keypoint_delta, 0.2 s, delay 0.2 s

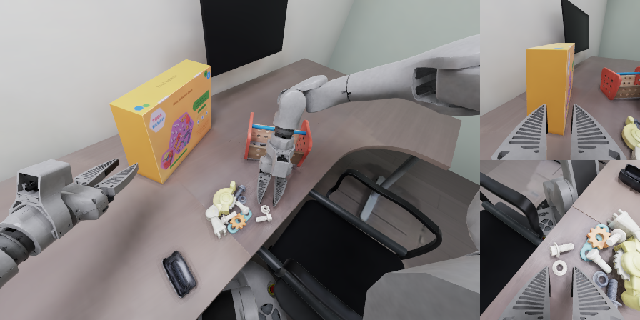R 148 582 348, -6 92 -38, -99 0 14, 41. L -265 409 326, 18 35 92, 98 0 -19, 46. Base. Head -12 48. Camera 625, 7 74 67, 100 -9 0

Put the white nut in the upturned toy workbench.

R497519495503500502494500503 L500500500505500500496500501 B500500500 E500500
